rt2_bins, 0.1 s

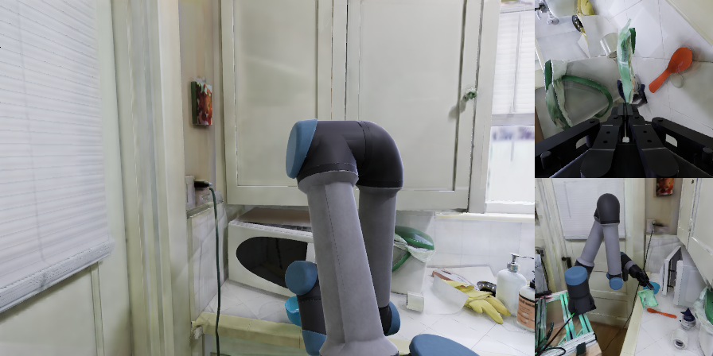R 346 -205 134, 16 -90 -40, 20 43 -88, 1. Camera -155 427 539, 84 -53 -10, -53 -85 0

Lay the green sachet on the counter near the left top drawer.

0 119 111 124 128 127 121 255
